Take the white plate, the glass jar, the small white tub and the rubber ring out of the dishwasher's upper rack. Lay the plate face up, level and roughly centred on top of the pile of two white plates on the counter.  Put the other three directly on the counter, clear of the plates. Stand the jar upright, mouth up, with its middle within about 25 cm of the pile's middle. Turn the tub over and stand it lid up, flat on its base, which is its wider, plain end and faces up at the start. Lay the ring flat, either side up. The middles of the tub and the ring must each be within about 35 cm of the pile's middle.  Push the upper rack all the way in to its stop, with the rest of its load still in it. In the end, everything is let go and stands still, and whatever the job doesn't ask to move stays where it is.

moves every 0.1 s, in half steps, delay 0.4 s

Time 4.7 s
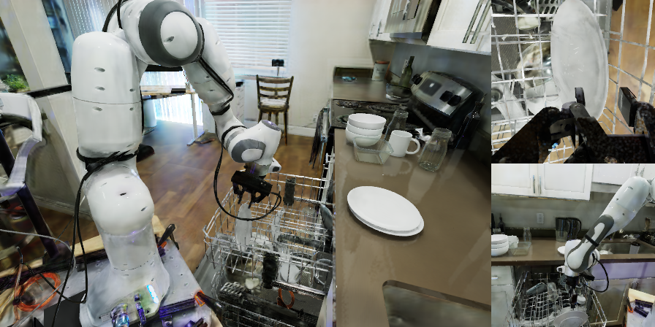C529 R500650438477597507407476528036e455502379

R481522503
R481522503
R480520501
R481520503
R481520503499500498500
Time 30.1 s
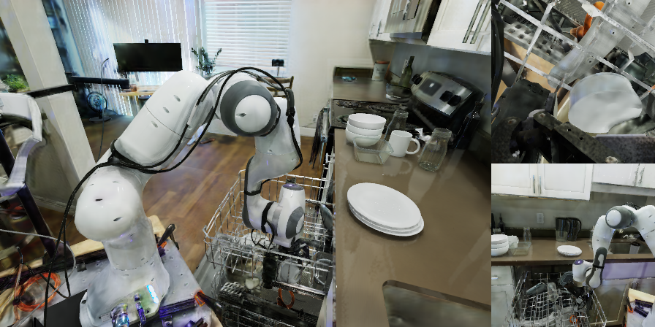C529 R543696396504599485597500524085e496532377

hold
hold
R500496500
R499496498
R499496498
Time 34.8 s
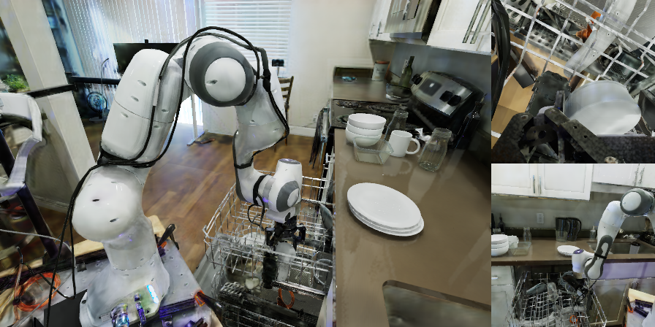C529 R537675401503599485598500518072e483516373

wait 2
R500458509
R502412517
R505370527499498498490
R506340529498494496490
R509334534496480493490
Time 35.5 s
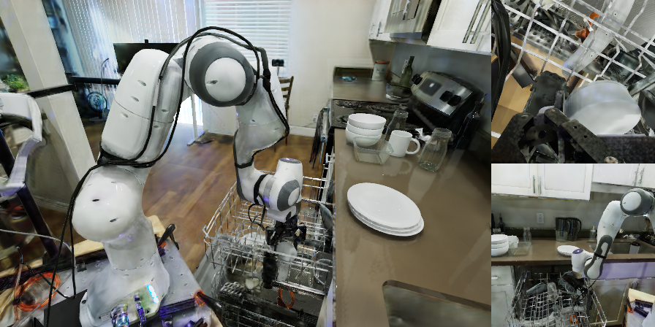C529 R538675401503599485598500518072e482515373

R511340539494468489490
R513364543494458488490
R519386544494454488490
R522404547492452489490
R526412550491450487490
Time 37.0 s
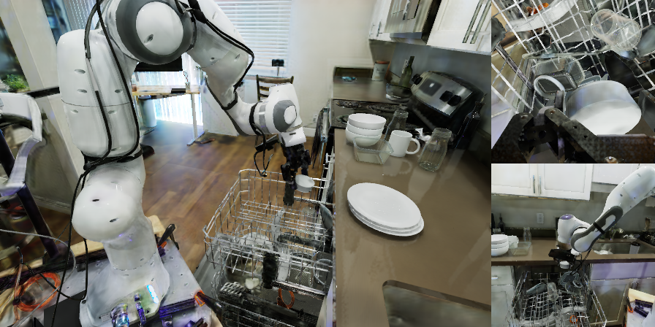C529 R552618430529595489563490577072e455499370

R576504542495484496490
R585506542495484496490
R597506544495484496490
R582506536495488496490
R585510537495488496490
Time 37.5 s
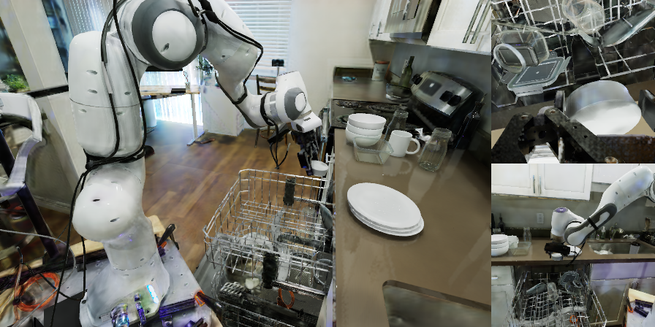C529 R565610439537593493545489589072e460502372

R588510540495486496490
R593508544495486494490
R579508535495488494490
R568522530495492494490
R555534523495492496490
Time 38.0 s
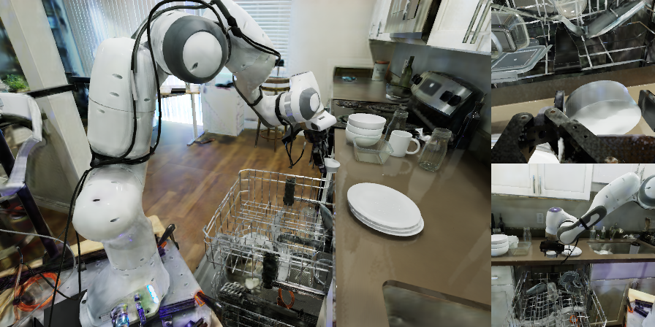C529 R577610445538592495538489592072e469507375

R546538519495494496490
R540534515495494496490
R532530513497496495490
R526526511497496495490
R522522511499496494490
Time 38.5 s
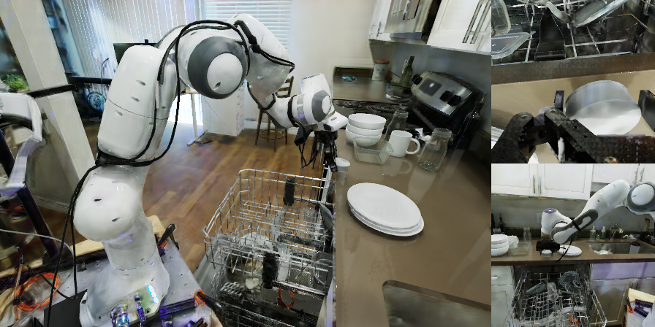C529 R587612449539592496533490594072e477513377

R519522510499496494490
R519522510499498494490
R519522510498498492490
R519518510500498491490
R518512513501498493490
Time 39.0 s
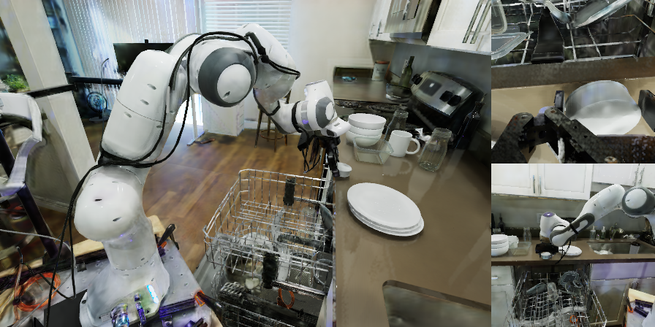C529 R590618449538592496532491594072e481516379

R516508514503498492490
R516504514503498492490
R515504512503498492490
R515504512503498492490
R512506510501500493490
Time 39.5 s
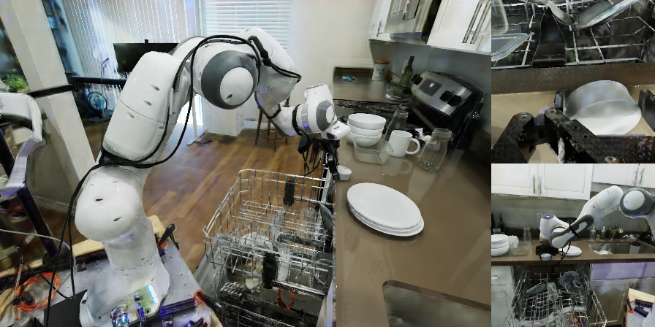C529 R591620449538592495531493595072e483518380

R508504507
R505502504
hold
hold
hold
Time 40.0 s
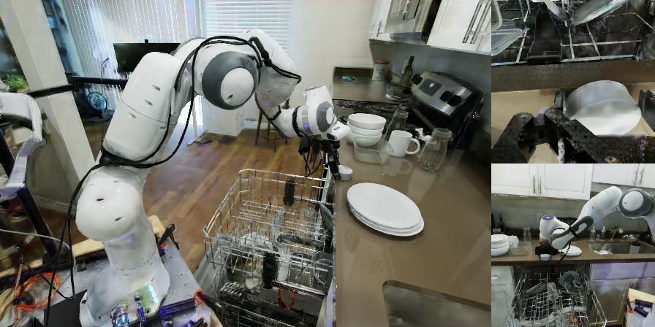C529 R592621450541591496530491595072e483518380

hold
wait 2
R500500500500500500514
R500500500500500500514
R500500500500500500514
R500500500501500502507
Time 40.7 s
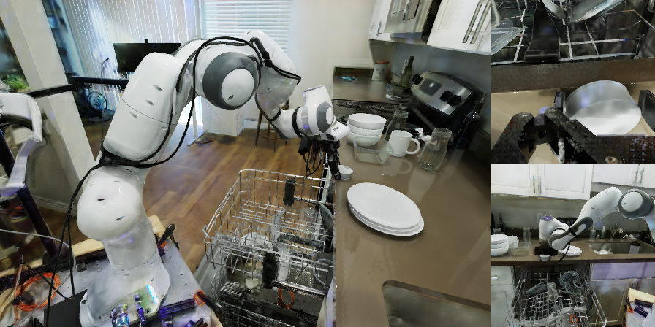C529 R593621451542591496530491595072e483519381

hold
hold
hold
hold
hold
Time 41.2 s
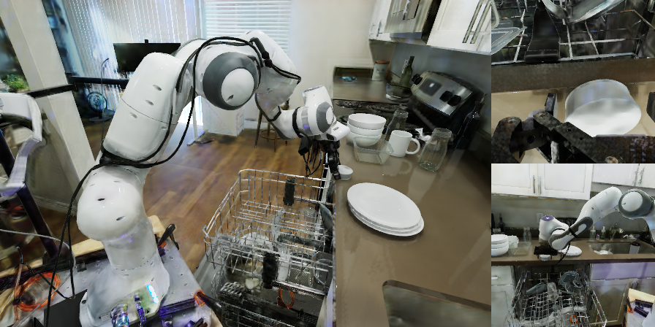C529 R593621451542591496530491595085e483519381

hold
hold
hold
hold
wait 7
R493488499488500486500
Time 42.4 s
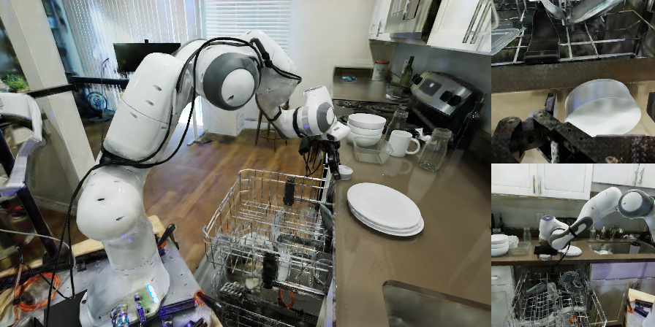C529 R593621451541591496531490595085e483519381

R486474498479502473500
R479466499473504460500
R473462496472506454500
R469462489473508449500
R472464481476508445500
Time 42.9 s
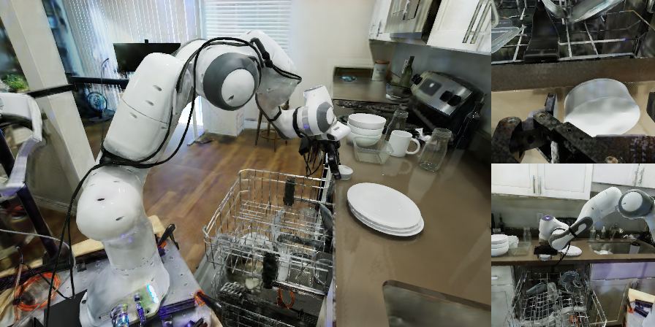C529 R593621451543590495529491595085e483519381

R477470478478506444500
R479474477480506445500
R481478481484504443500
R483480484486502442500
R485484488486502442500
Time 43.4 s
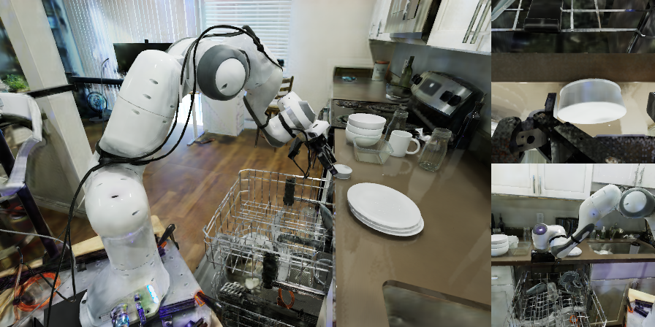C529 R591618454566573481528500596085e477517389

R486490491487500444500
R491494496487500444500
R495496498487498441500
R499496498487498441500
R501498502487496441500
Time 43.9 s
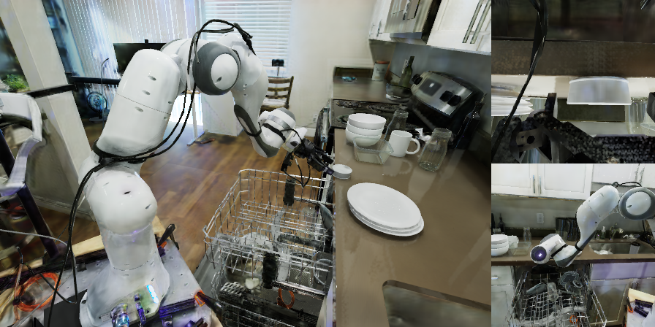C529 R589616452585544472530502595085e472518396

R505498502487494441500
R510498506487494439500
R516496510487492439500
R519498515485492440500
R516496519490492455500
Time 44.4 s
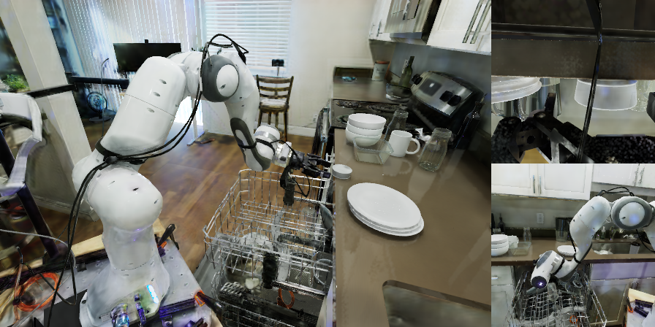C529 R587617451593514467533503594085e471525405

R514492522496492471500
R510484524500492482500
R508476523502490487500
R506474520503490489500
R504476516502490490500
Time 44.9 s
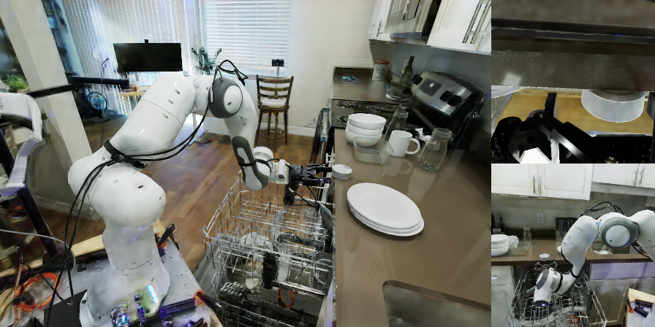C529 R588620448592480467534503594085e472539416

R501484511501492493500
R498490505500496496500
R496498502
R497500499
R498502496
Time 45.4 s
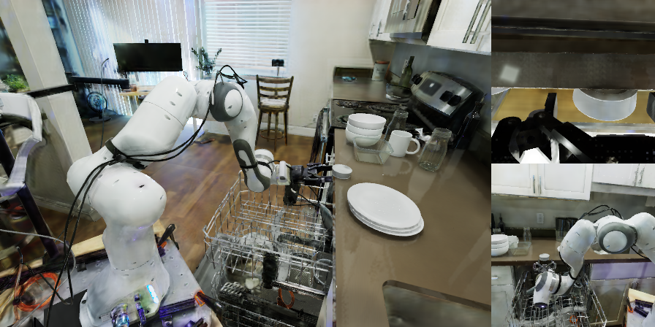C529 R589618451592475470532501595085e472543418

R498502496
R498502496
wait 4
R512498501
R522498500
R530496500
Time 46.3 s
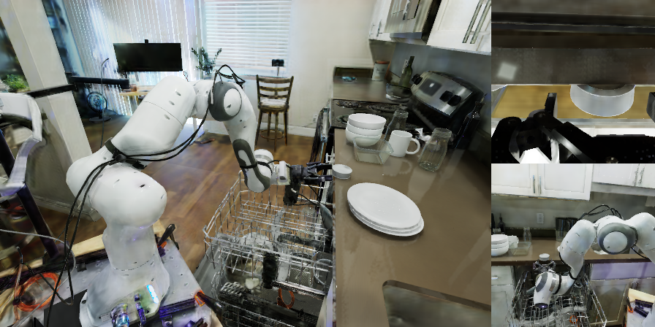C529 R589617451592474471530501595085e472543418

R528498501
R530502502
R532506501
R534508500e527506483
R536508499503500505500e529506483
R537508497504500507500
R530508498504502507500
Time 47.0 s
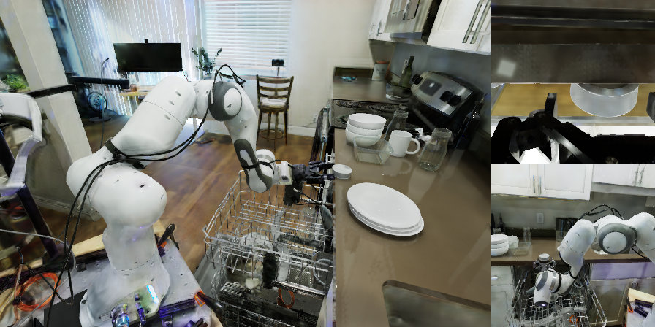C529 R591615451591472471530501595085e472543418

R523510501504502507500
R517512507504502507500
R515512508502500508500
R515514508502500508500
R514512506502502508500
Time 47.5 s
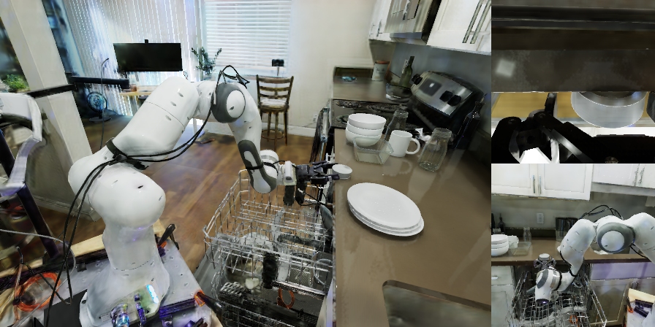C529 R595615449591471472530500595085e475543416

R513510504501502506500
R511508503
R508506503
R504504503
hold
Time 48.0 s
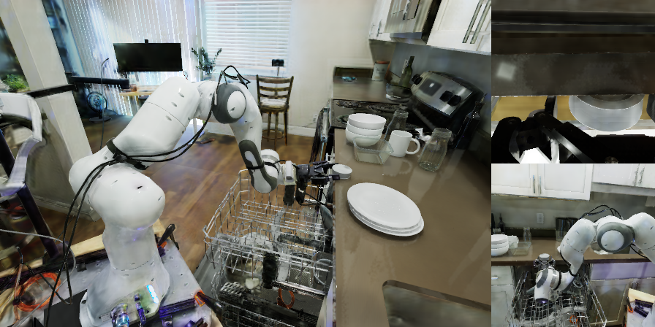C529 R596615450592473471530499595085e475543416

hold
hold
hold
hold
R497500499500500500460
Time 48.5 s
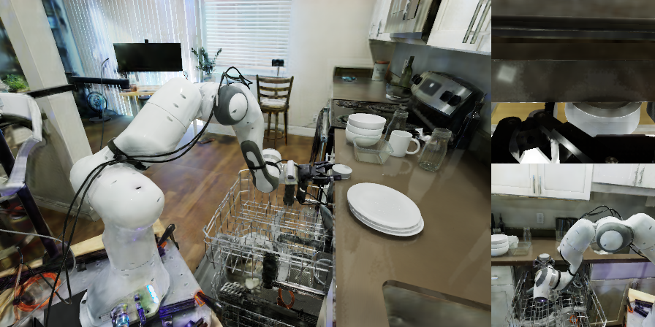C529 R597616450592474471530500595085e476544415

R497500499500500500460
R497500499500500500460
R498500496500500500460
R498500496500500500460
R498500496500500500460
hold
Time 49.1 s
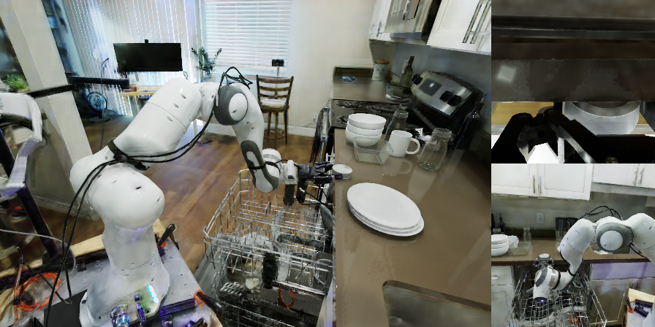C529 R597616450592474471530500595072e476544415

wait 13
R495482498
R491462500
R480432506
R471402513
R473410517459510512490
R478432514416524525490
